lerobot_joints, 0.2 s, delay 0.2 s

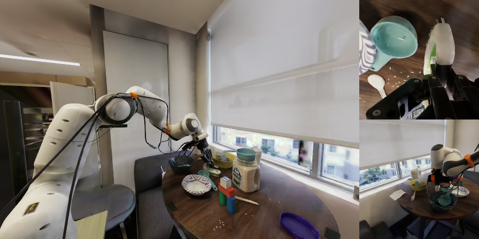R joints 11 20 3 -99 -32 123 89, 685 71 67, 24 -36 -90, 85 52 1, 15. Camera 216 -457 403, 43 90 -7, 90 -44 -2
{"j1.pos": 10.7, "j2.pos": 19.8, "j3.pos": 2.9, "j4.pos": -98.9, "j5.pos": -31.6, "j6.pos": 123.0, "j7.pos": 89.3, "grip.pos": 17}

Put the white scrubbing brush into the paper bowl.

{"j1.pos": 7.6, "j2.pos": 6.7, "j3.pos": 3.0, "j4.pos": -110.1, "j5.pos": -28.8, "j6.pos": 127.6, "j7.pos": 72.8, "grip.pos": 0}
